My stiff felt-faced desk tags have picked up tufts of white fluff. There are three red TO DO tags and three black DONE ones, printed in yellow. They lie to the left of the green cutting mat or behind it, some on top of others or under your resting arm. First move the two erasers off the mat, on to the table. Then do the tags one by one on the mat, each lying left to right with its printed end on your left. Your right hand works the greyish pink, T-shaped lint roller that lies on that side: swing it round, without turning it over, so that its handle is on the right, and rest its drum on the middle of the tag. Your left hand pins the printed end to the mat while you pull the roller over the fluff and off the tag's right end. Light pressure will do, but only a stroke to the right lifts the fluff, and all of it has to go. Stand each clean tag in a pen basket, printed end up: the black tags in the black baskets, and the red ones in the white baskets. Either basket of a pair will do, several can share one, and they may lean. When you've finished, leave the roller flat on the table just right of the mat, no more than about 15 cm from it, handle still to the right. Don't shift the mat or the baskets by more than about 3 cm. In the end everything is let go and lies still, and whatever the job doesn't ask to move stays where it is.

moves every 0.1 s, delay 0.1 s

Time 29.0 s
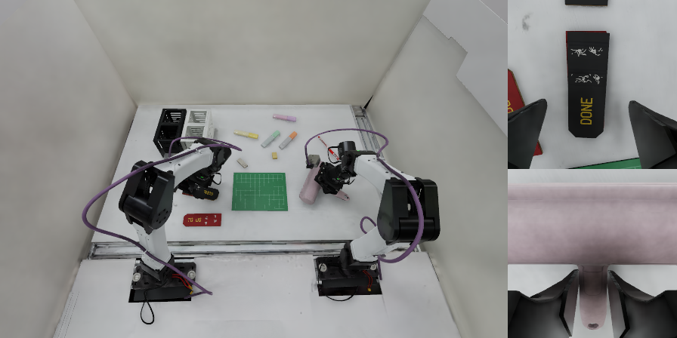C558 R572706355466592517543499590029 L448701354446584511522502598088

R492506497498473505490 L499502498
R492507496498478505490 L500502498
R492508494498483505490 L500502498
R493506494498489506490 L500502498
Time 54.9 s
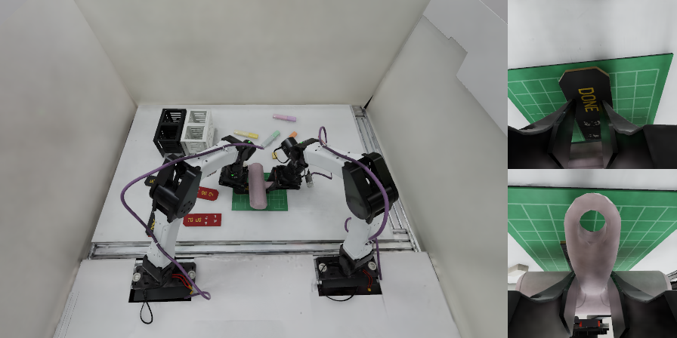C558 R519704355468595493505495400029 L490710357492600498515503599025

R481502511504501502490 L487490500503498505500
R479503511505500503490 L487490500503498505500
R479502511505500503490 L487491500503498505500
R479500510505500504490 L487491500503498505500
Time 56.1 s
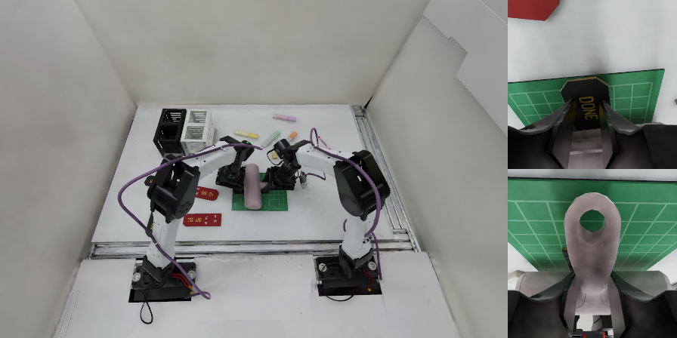C558 R515708357470595495504496400029 L485710357487599500513501599025

R498493504501500503490 L503494499
R500494502 L505496497
R501495501 L506497497
R501496501 L506498497
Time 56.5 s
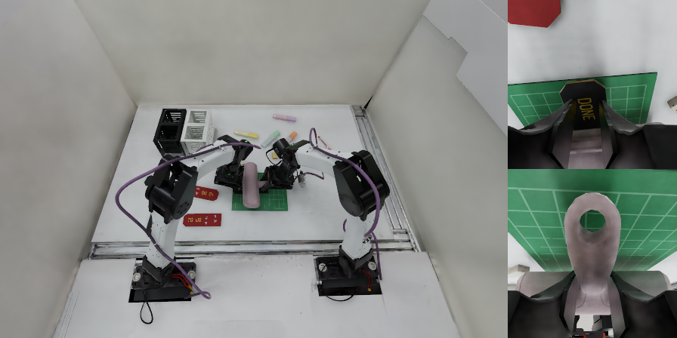C558 R513707358468595497504498400029 L484709358486599502511500599025

R502496501 L506498497
R502497501 L506499498
R502497501 L506499498
R501497501 L505500498
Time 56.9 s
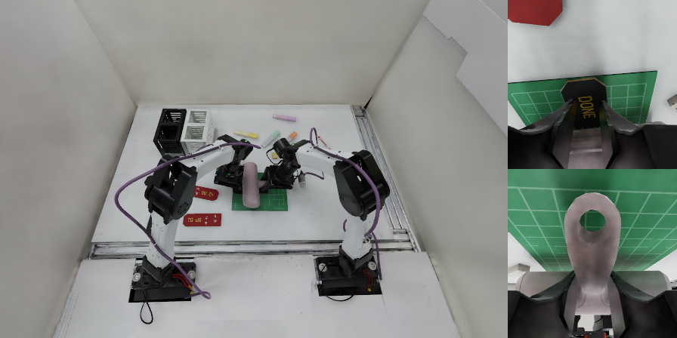C558 R513707358467594496504497400029 L484709358486599501511500599025

R501498500 L504500499
R500498500 L503500499
R500498501 L503500499
R500498501 L503500499
R500498501 L503500500
R500498501 L502500500
R499498501 L502500500
R499498501 L502500500
R499498501
R499498501
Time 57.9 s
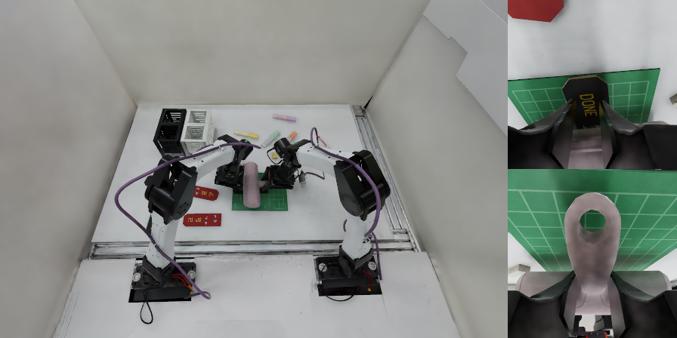C558 R514707358468595496504497400029 L485709357487599501511501599025

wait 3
L491501500500498502500
L481500499499497504500
L482500498499497504500
L482500498499497504500
L482501498499497504500
L482502498499497504500
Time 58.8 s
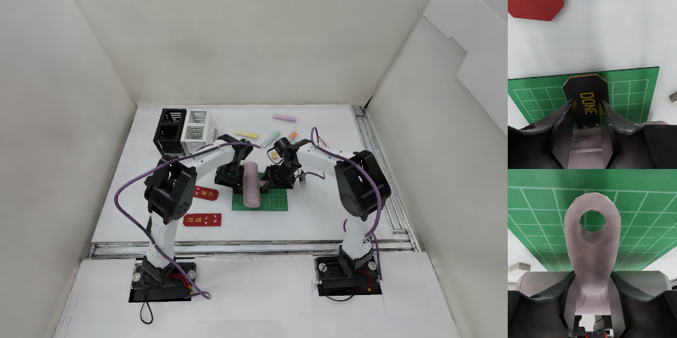C558 R514706358467594496504497400029 L485708357487599501512501599025

L483505498499497504500
L485507499499497504500
R501503498 L488511500500497504500
R502503497 L489513502500498504500
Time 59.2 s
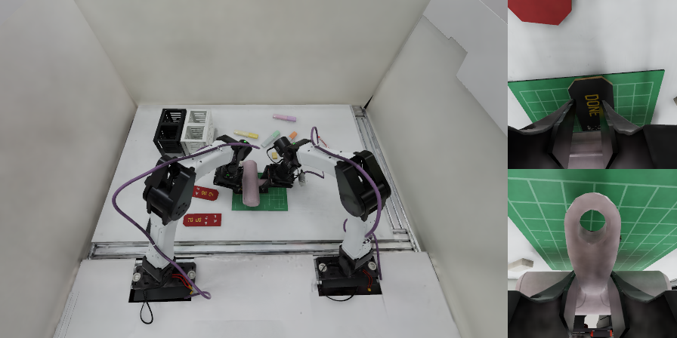C558 R513706359466594498504499400029 L484708356487599500512502599025

R502503496 L486518502501497504500
R503503496 L484521504501497504500
R501508496 L485519504501497504500
R500512497 L488514506502498504500
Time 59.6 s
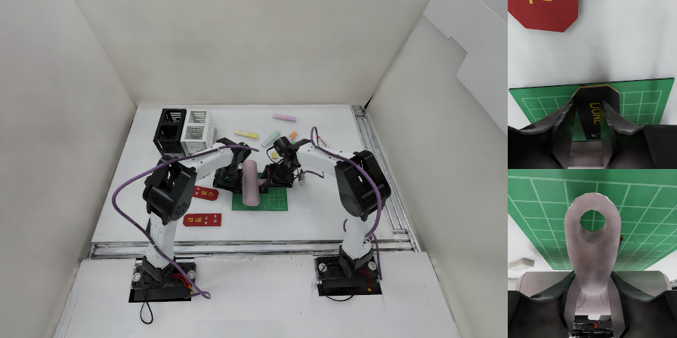C558 R513705359466594499504500400029 L483711355487599499512503599025

R500516497 L488514505501498504500
R500520497 L488514505501498504500
R501523497 L488514505501498504500
R502527497 L488514505501498505500
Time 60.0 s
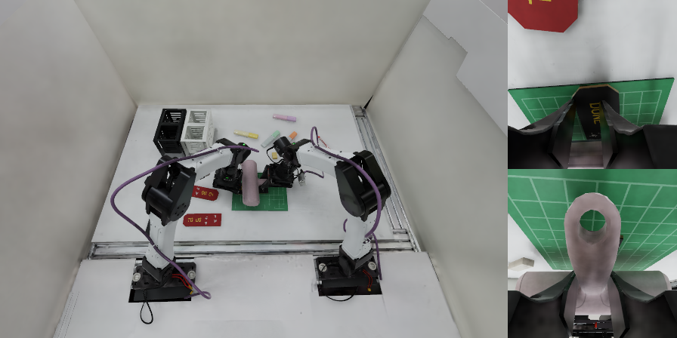C558 R513705359466594499504500400029 L483711355488599499512502599025

R506528496498500497490 L488513504500498505500
R510528496497501495490 L488513503500498505500
R515527494497501494490 L488513503500498505500
R519526494496501493490 L488513503500498505500
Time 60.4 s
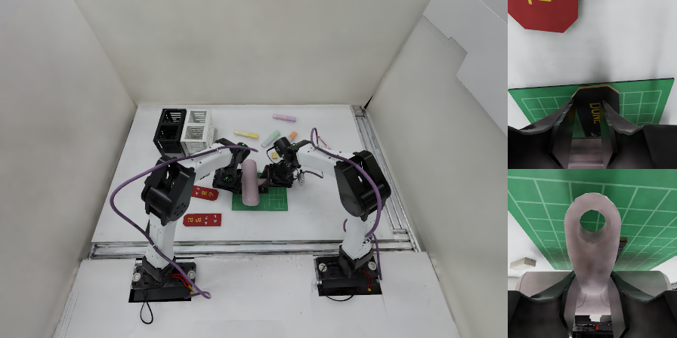C558 R512706360465594500504502400029 L483711355489599499512502599025

R523526493496501492490 L488513503500498505500
R527525492495501491490 L488513503500498505500
R530525492495501490490 L488513503500498505500
R533525490494501489490 L488513503500498505500
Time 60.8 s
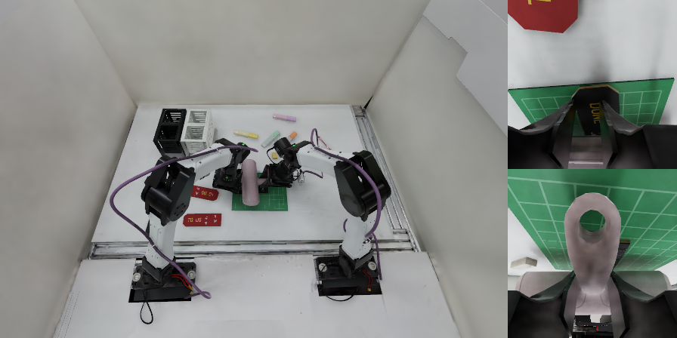C558 R512707360465594502505504400029 L483711355489599499512502599025

R536525489494501489490 L488513503500498505500
R538525487493501489490 L488513503500498506500
R539524486493501489490 L488513503500498506500
R538522486494501489490 L488513503500498505500
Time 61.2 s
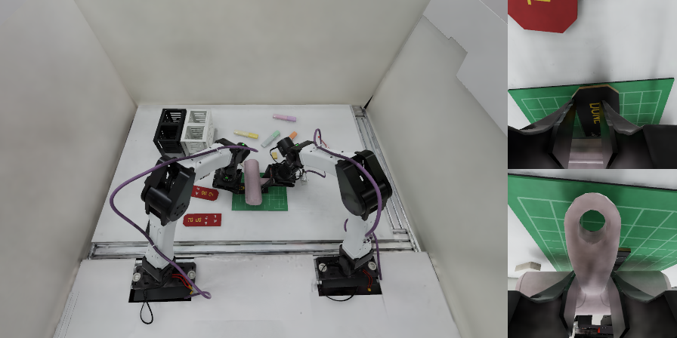C558 R515708361465594502505504400029 L483711355489599499512502599025

R537520486494501489490 L488513503500498506500
R537518485494501489490 L488513503500498505500
R537518486494501489490 L488513503500498505500
R538519484494501488490 L488513503500498506500
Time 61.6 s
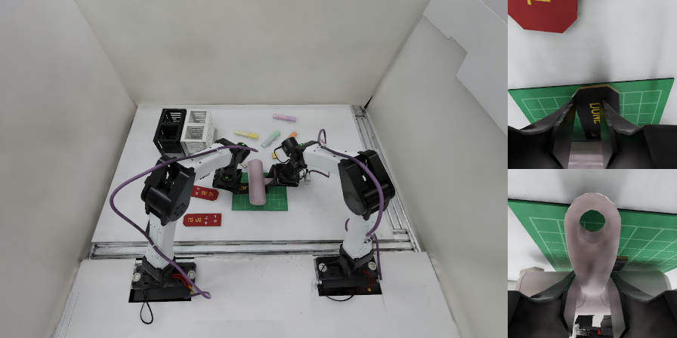C558 R519708362466594502505504400029 L483711355489599499512502599025

R539520483493501488490 L488513503500497506500
R539520482493501488490 L488513503500497506500
R539519482492501488490 L488513503500497506500
R539519481492501488490 L488513503500497506500
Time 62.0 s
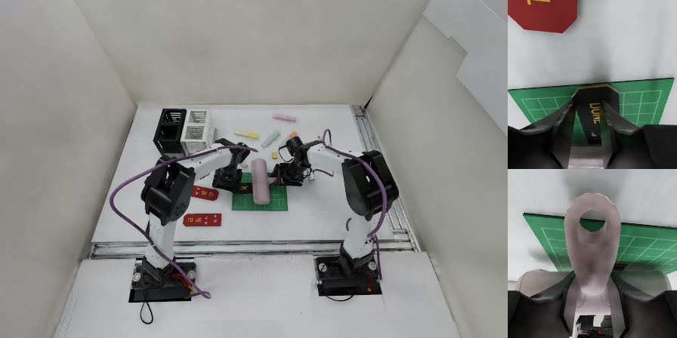C558 R523708363467594504505506400029 L483711355489599499512502599025

R538519480492501488490 L488513503500497506500
R538520479491501489490 L488513503500497506500
R538520479491501489490 L488513503500497506500
R539520479491501489490 L488513503500497506500
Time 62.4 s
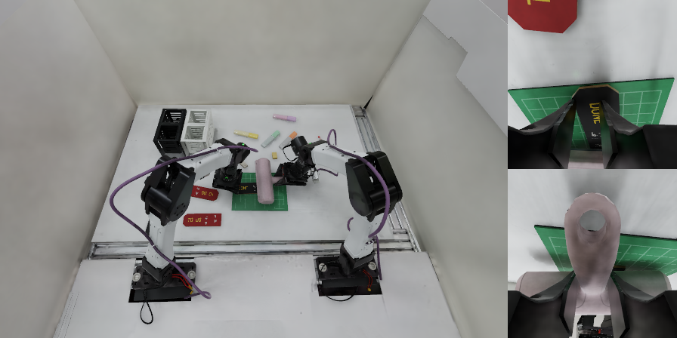C558 R527708363468595505505507400029 L483711355489599499512502599025

R538520478491501488490 L488513503500497506500
R537519477491501488490 L488513503500497506500
R540518478491500493490 L488513503500497506500
R543518477490500497490 L488513503500497506500
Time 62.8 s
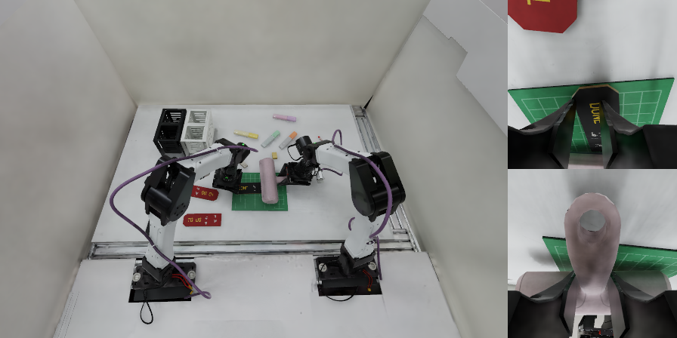C558 R532708364470595505505507400029 L483711355489599499512502599025

R546517477489500501490 L488513503500497506500
R543515476489499505490 L488513503500497506500
R537507475490498502490 L491505504500497506500
R533500474490498500490 L493498504500497506500
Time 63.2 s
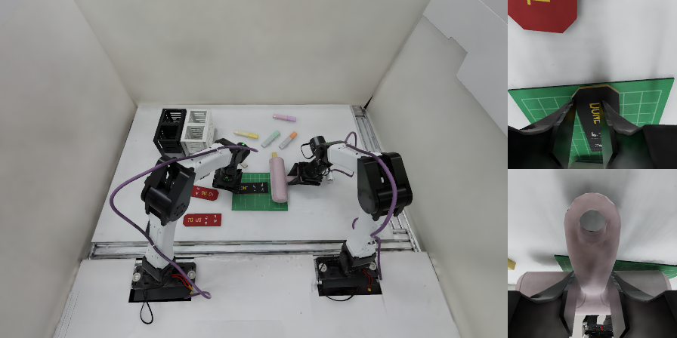C558 R542709365466594505502506400029 L483711355489599499512502599025

R527489473490498498490 L494489505500497505500
R523481472489498497490 L494480506501498505500
R518487474489498497490 L495482505500496498540
R514495476489499497490 L496488501499494492540
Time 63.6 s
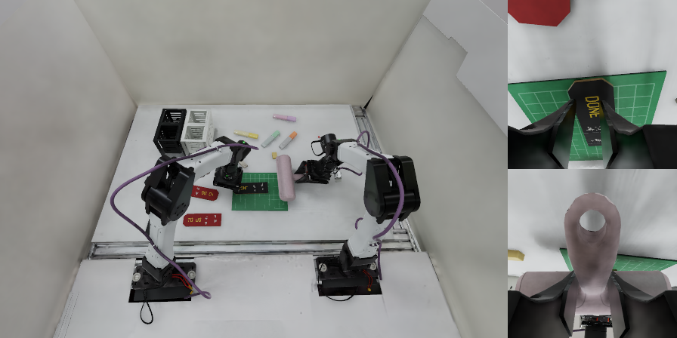C558 R547705364464593506503508400029 L484709356489599500512501599025

R513506475488500497490 L498492499498492486540
R512512475487500497490 L499491501499491481520
R511512477488500497490 L503487506501491478515
R511512478488501497490 L507486508502491477506
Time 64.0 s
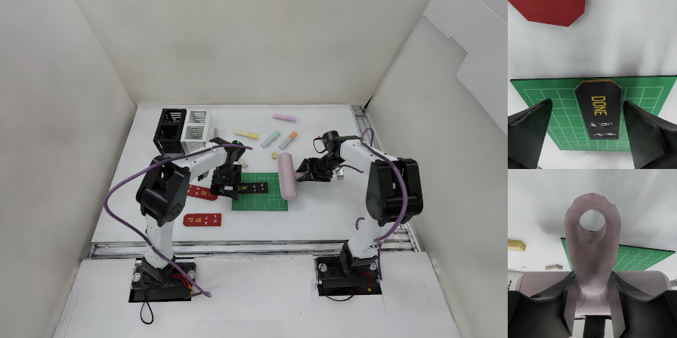C558 R548700364464593506505509400029 L484709354501600496507504600079

R510512480489501497490 L510487508502492476500
R508511482490501497490 L511488508502492475500
R505511485492500497490 L508493508502493482500
R504510488494500498490 L505496510503495488500
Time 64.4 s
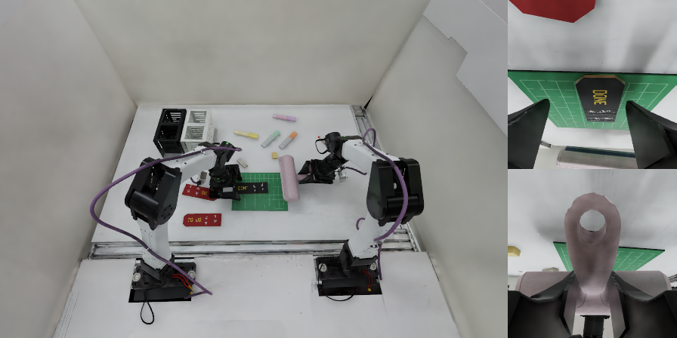C558 R550701361465594501504503400029 L487709353523597495502505600082

R503509492496500498490 L503495511503496494500
R502508496498500498490 L500498509503496496500
R502505500 L497501507501496498500
R501502502 L496503506501496499500
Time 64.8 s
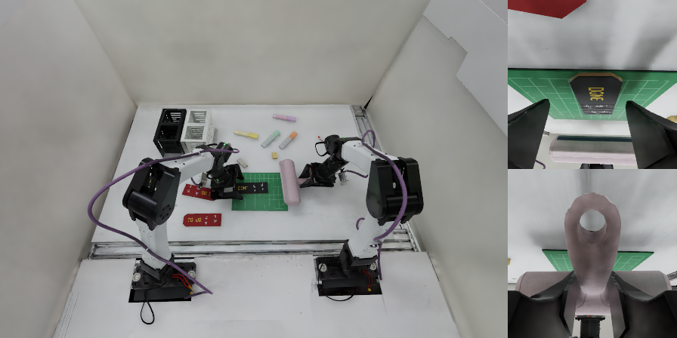C558 R551703358466594497505498400029 L489710354530595497502502600082

R500500502 L495503506500496500500
R499500502 L495505506500496501500
R499500502 L494506505500496501500
R499499502 L494508504499496501500
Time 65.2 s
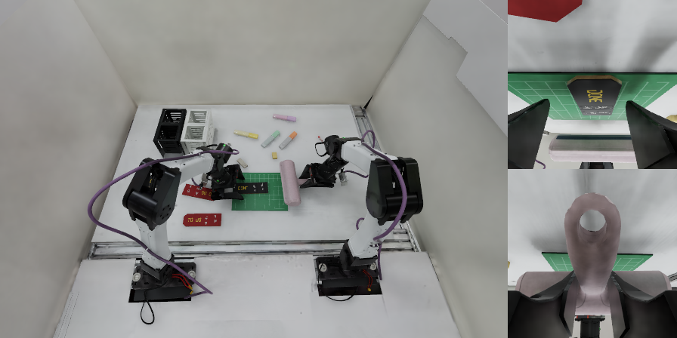C558 R551703358467594497505498400029 L489710355532595499502501600082

R500499503 L493508503499496501500
R500499502 L493506504498495501500
R500499502 L493505504498496502500
L494504504498496502500
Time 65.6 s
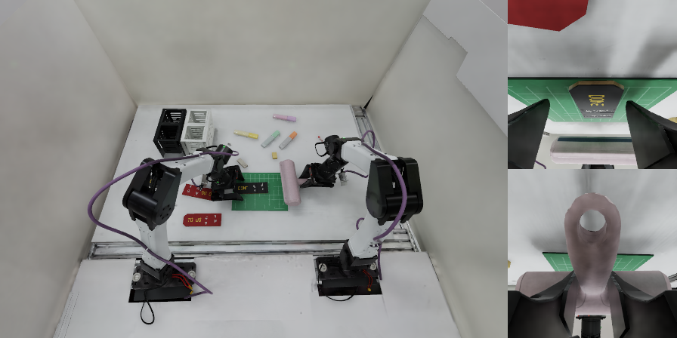C558 R551703358467594497505499400029 L489712354532595499502501600082

L493504504498496502500
L494504505498495502500
L494504505499496501500
L496502505499496501500
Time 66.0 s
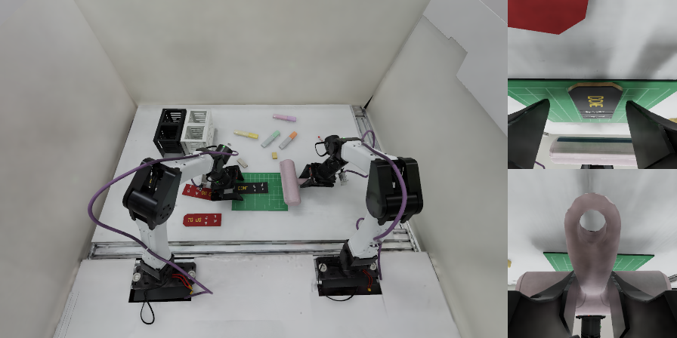C558 R551703358467594498505499400029 L489712355532595498501501600082

L497500504
L499499502
L500499502
hold
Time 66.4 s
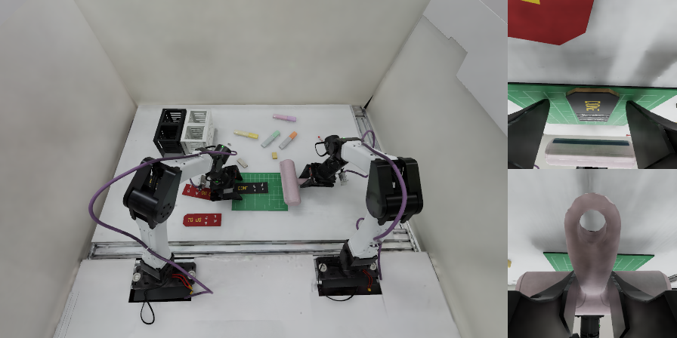C558 R551703358467594498505499400029 L488713355531595498498502600082

hold
L500491501
L500483501
L497482500501503507500
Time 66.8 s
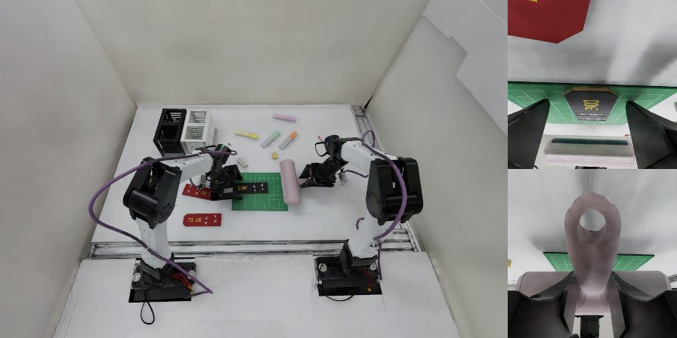C558 R551703358467594498505499400029 L488712356531595499498502600082

L494483498501504514500
L492485496501506520500
L490489492500507523500
R490499500 L489494488498508526460
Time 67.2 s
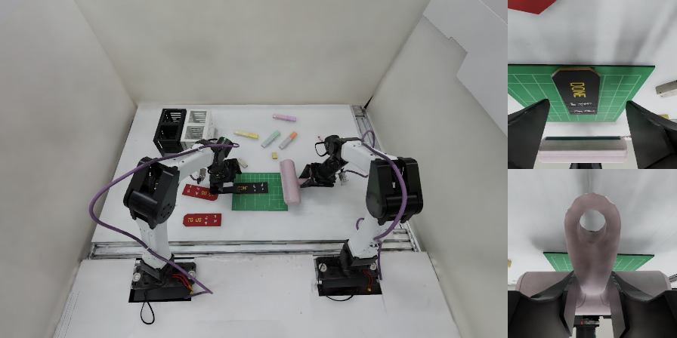C558 R551703358467594498505499400029 L487706360522598502498498600082

R480498500 L485498486497508528460
R466498501 L483499487497507527460
R455497502 L483498487497507526480
R458496504 L484498488497506522485
